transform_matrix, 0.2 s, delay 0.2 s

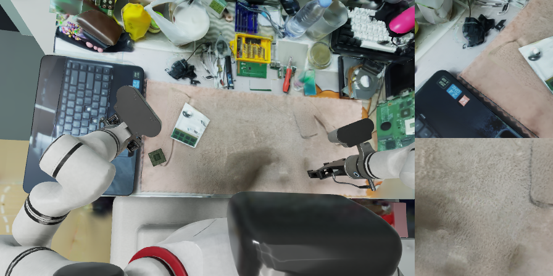R 178 -316 65, -1 0 -100, 39 -92 -1, 50. L 253 201 101, 31 -20 -93, -77 -63 -12, 55. Camera 133 201 858, 14 -24 -96, 2 -97 24
right matrix: 0.919 0.395 -0.005 0.178 0.395 -0.919 0.005 -0.316 -0.003 -0.007 -1.000 0.065; gripper: 0.050
left matrix: 0.561 -0.769 0.307 0.253 -0.750 -0.629 -0.204 0.201 0.350 -0.115 -0.930 0.101; gripper: 0.055

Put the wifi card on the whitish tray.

right matrix: 0.959 0.282 -0.003 0.168 0.282 -0.959 0.001 -0.369 -0.002 -0.002 -1.000 0.065; gripper: 0.051
left matrix: 0.528 -0.822 0.213 0.232 -0.812 -0.562 -0.155 0.188 0.247 -0.091 -0.965 0.090; gripper: 0.054
